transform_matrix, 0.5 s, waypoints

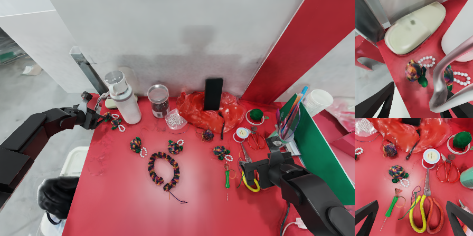R 360 -229 148, 59 16 -79, 26 -97 0, 99. L 580 380 61, 54 -30 -79, -50 -87 0, 59. Base. Camera 223 20 662, 50 1 -87, 1 -100 -1
right matrix: 0.763 0.258 0.593 0.360 0.203 -0.966 0.158 -0.229 0.614 0.000 -0.789 0.148; gripper: 0.099
left matrix: 0.681 -0.495 0.539 0.580 -0.390 -0.869 -0.304 0.380 0.619 -0.003 -0.785 0.061; gripper: 0.059
base: 0.000 0.000 0.000

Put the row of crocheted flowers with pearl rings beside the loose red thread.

right gripper: 0.100
left matrix: 0.672 -0.504 0.543 0.606 -0.399 -0.863 -0.309 0.364 0.624 -0.009 -0.781 0.016; gripper: 0.055
